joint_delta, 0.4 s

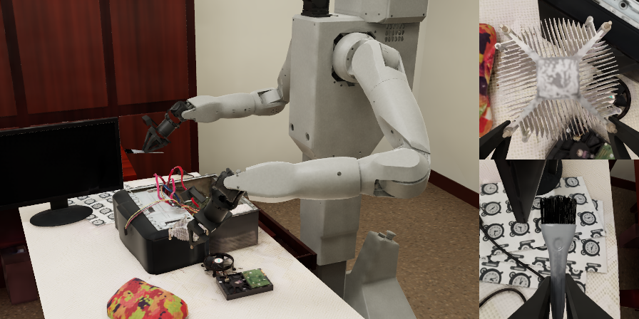R joints 6 -47 1 103 -39 -44 2, 595 -437 189, 75 7 -66, 19 -98 11, 13. L joints 23 59 -35 -95 27 45 46, 581 304 178, 26 -47 -85, -79 -61 10, 82. Torso joints -203. Base. Head 0 48. Camera 936 1578 881, -32 -88 -34, -94 34 0

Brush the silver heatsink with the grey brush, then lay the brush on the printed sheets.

R419525547423480459460487 L525488446521492500465488 B500500500
